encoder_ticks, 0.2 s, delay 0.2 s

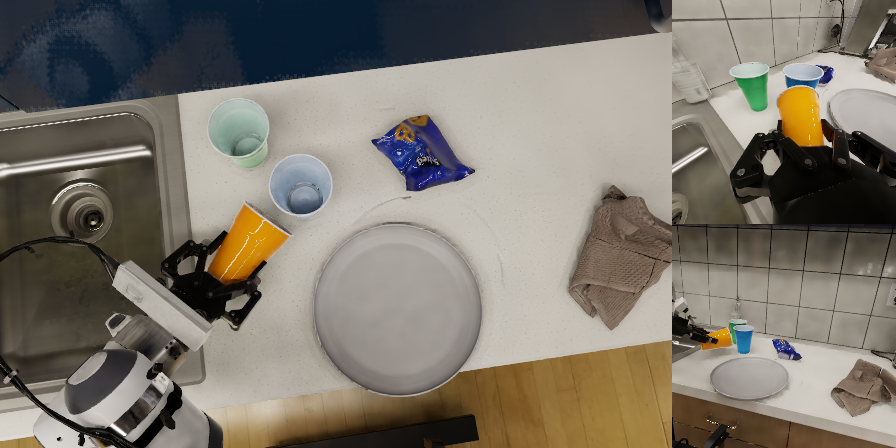R joints 37 34 -4 -123 -88 119 -29, 569 143 75, 64 -64 -43, -71 -71 0, 69. Camera 441 23 907, 18 -3 -98, -14 -99 0
2469,2434,2007,651,1042,3407,1723,69

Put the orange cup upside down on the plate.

2461,2431,2013,651,1043,3405,1719,69
